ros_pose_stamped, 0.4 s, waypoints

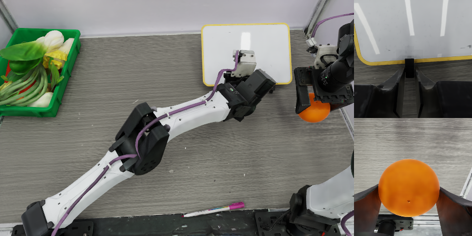R 277 -390 131, 29 0 -96, 0 -100 0, 77. L 424 -194 49, 90 -3 -43, -7 -99 -9, 13. Camera -120 -3 723, 54 -2 -84, -5 -100 -1
right_pose: {position: {x: 0.2774, y: -0.3899, z: 0.1313}, orientation: {x: -0.989, y: -0.002, z: -0.148, w: 0.002}}
right_gripper: {position: 0.0771}
left_pose: {position: {x: 0.4241, y: -0.1939, z: 0.0493}, orientation: {x: -0.844, y: 0.053, z: -0.534, w: 0.019}}
left_gripper: {position: 0.0129}

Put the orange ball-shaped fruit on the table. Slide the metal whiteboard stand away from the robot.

right_pose: {position: {x: 0.2773, y: -0.3894, z: 0.1304}, orientation: {x: -0.989, y: -0.002, z: -0.146, w: -0.001}}
right_gripper: {position: 0.0356}
left_pose: {position: {x: 0.4250, y: -0.2009, z: 0.0336}, orientation: {x: -0.856, y: 0.081, z: -0.510, w: -0.008}}
left_gripper: {position: 0.0000}
